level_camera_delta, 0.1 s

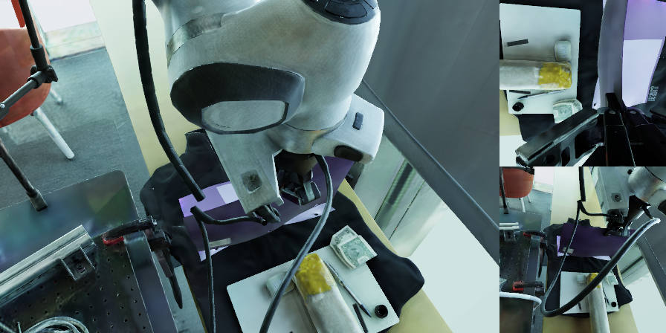R 47 511 334, -6 99 13, -44 -14 89, 3. Camera 862, 0 81 59, 100 0 0

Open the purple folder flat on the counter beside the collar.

R499496500501500500497
